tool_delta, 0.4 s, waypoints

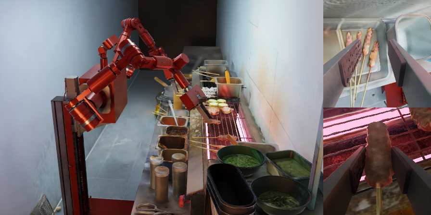R 226 622 1545, 58 77 -26, -41 0 -91, 30. L 102 711 2255, 34 87 -36, -23 -30 -93, 33. Camera 904, 0 34 94, 100 0 0

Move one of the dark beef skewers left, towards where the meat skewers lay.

R493419480508501491494 L504502499500501501499
